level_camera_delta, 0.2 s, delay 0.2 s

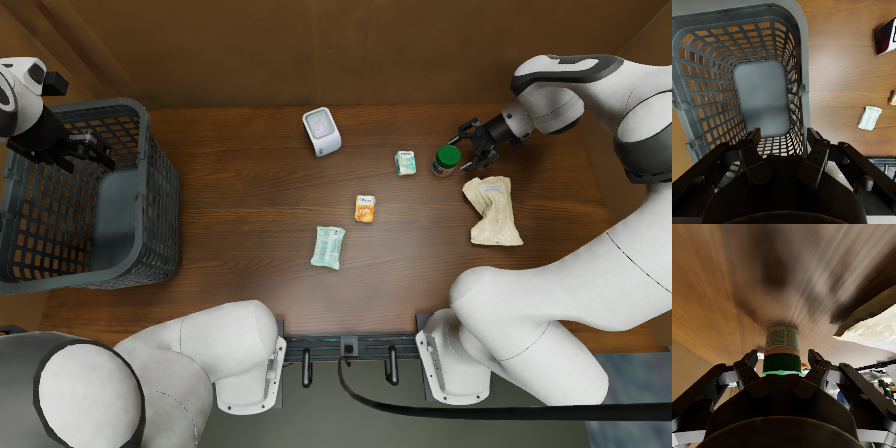R 362 843 515, -68 70 -20, 29 0 -96, 80. L -478 552 313, 0 100 -1, 100 0 4, 72. Camera 907, 0 94 33, 100 0 0

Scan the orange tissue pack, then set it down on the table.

R454450469514468489501 L500500500500500500499
